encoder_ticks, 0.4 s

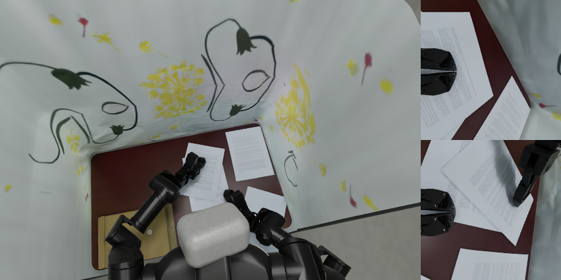R joints 13 -39 37 -120 -33 28 -24, 343 -93 12, 69 30 -66, 41 -91 1, 0. L joints -24 24 -46 -86 33 34 3, 530 17 14, 61 -48 -63, -61 -79 0, 0. Camera 70 -3 1301, 41 -2 -91, -8 -100 -1
2199,1609,2469,684,1670,2366,1770,0,1774,2326,1523,1065,2428,2433,2083,0

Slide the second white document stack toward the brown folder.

2199,1608,2470,686,1668,2371,1771,0,1844,2407,1602,1019,2449,2420,2081,0
